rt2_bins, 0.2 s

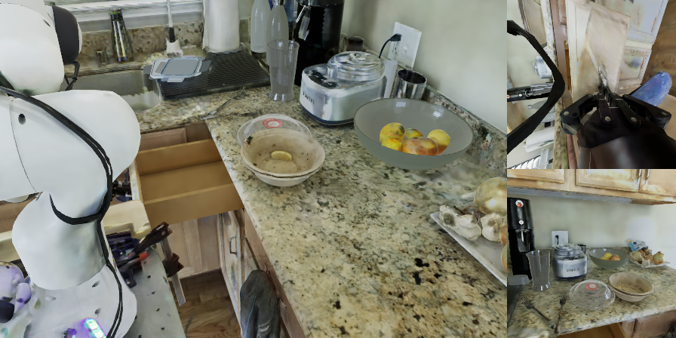R 98 501 -123, 92 -8 -39, -39 1 -92, 12. Camera 90 -454 611, 32 73 -60, 92 -40 0

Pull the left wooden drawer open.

0 126 128 128 128 128 128 245
